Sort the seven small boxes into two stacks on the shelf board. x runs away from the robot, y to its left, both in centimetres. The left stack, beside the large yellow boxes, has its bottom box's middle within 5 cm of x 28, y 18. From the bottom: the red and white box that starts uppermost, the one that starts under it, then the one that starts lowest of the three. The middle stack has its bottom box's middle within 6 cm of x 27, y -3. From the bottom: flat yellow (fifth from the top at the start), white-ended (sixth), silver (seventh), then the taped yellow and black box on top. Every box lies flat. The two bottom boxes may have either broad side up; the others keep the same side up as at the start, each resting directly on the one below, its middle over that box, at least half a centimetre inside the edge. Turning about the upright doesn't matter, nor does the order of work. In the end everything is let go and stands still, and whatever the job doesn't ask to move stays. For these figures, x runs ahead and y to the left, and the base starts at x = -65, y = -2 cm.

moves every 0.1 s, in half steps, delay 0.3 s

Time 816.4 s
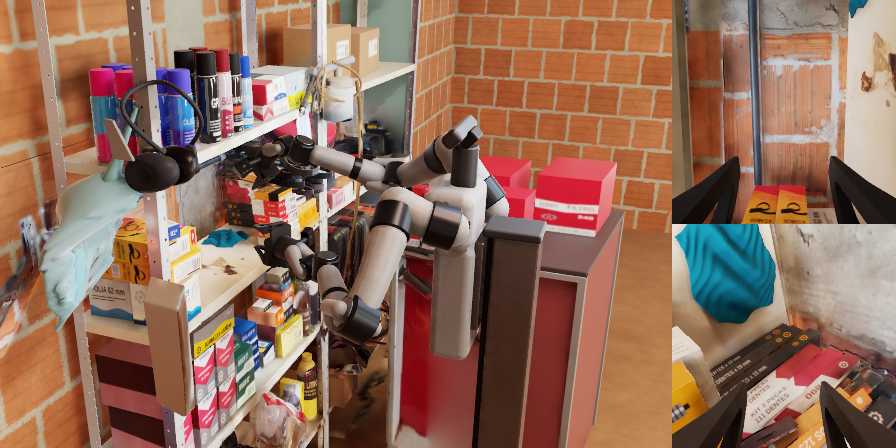C520 R437657784451579536436439547045e548640746 L451664696429499570500600501056e512665583

R552514483 L544474609501536502500
R538518487e537498522 L551482626500538500500
R522518489e520490513 L552482630499536498500
R507486497 L552480634501528497500
R502458499 L550480635502522499500
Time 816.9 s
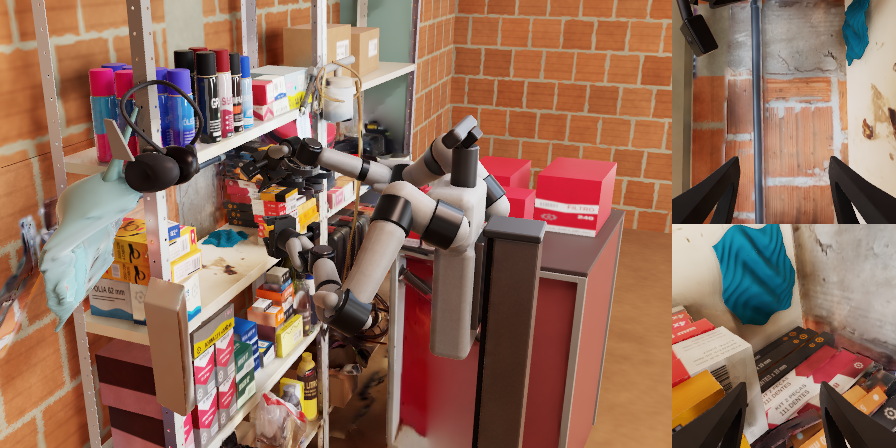C520 R443656777450579535435439545045e553642749 L457663712442500582499600500056e507664591

R497456497505496507505 L549486633500514500500
R490456496512490519505 L545486626500508500500
R485458489518482534511 L539484601
R488466492522480539508 L529484577
R489468489523480540513e546538514 L514490540
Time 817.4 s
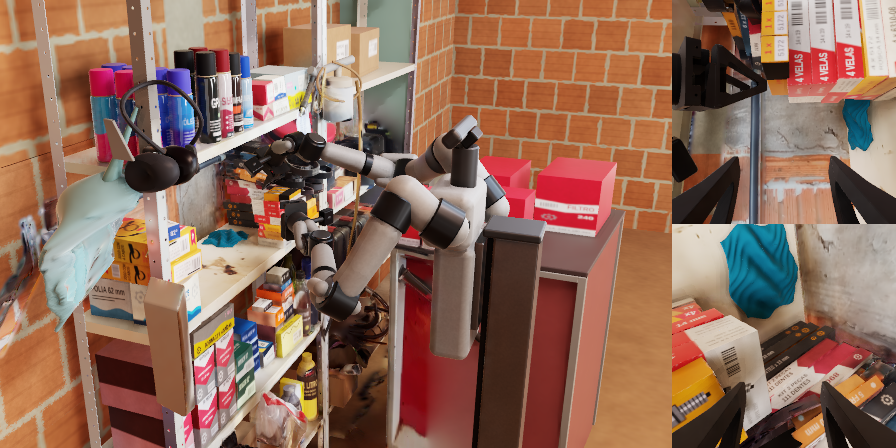C520 R445651776449578535435438544048e556640751 L467662743458501591501600499056e503668613

R488466487523478540509 L506496515
R492468490521482535509 L503498503
R494476491515486526505 L503498503
R496490491507492512500 L503498503
R500492494504496505500 L503498503
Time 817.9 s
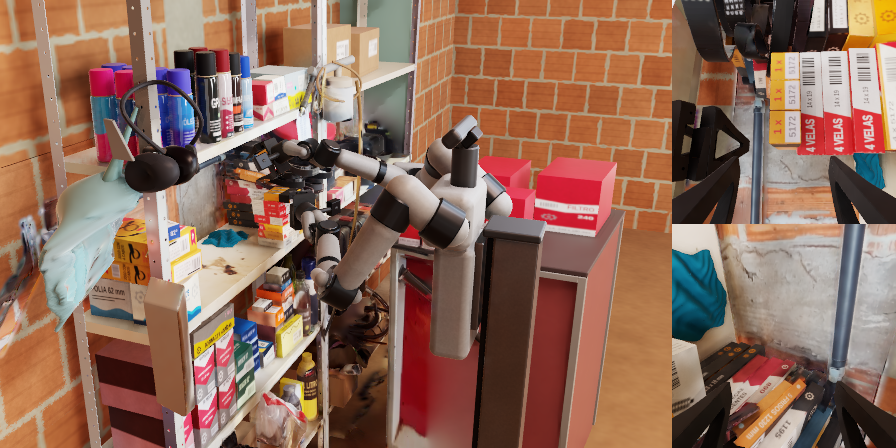C520 R442642774423552536453415524064e564647754 L472660756459500591501600501056e504668627

R500490494
R498492494
R498492494
R498494494
R498494494
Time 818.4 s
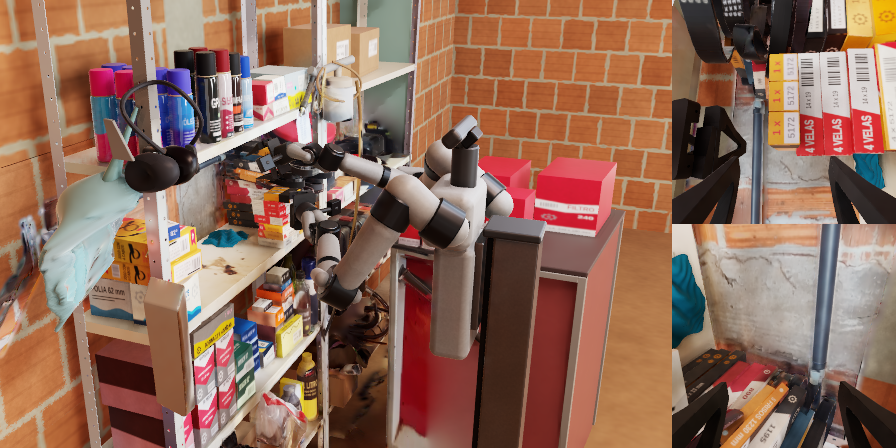C520 R442640774416542535461409516069e567650754 L472660756459500591501600500056e504668627

R498494496
R499496498
R500496500
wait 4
L492498518500502500500
L485496538
L485490547
L484482545
L492484527505504502460
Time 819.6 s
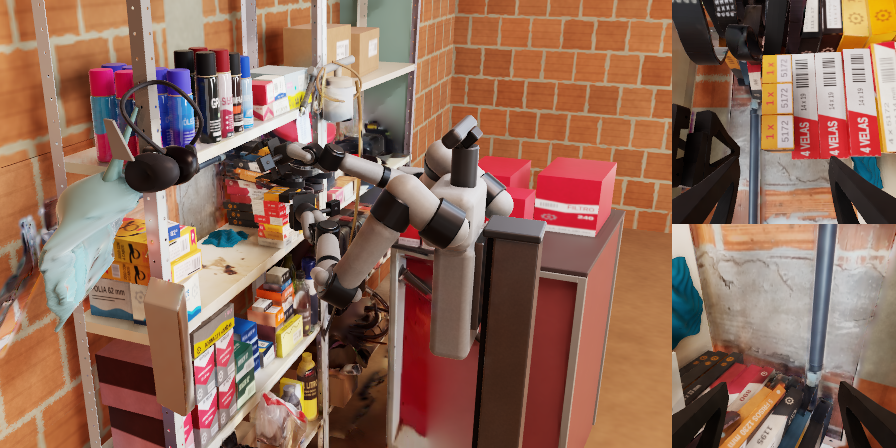C520 R441639773415541534462409515069e567650754 L471662758459502591501600498056e504668628

L497486508505502502460
L497490499503500501467
L495492498502500499487
L497492499502500499489
L497492497503500501490
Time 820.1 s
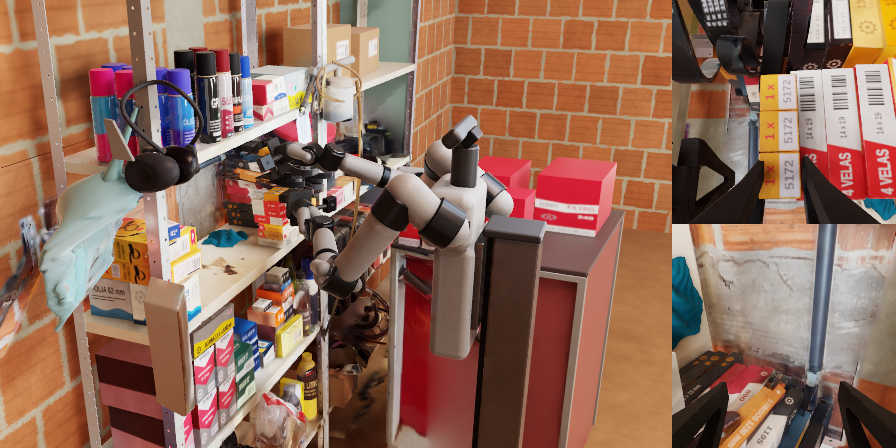C520 R441639773415541534462409515069e567650754 L469661765461501592500600499021e504666636

L495494498502500499490
L489478489
L488460481
L470464447
L451476423
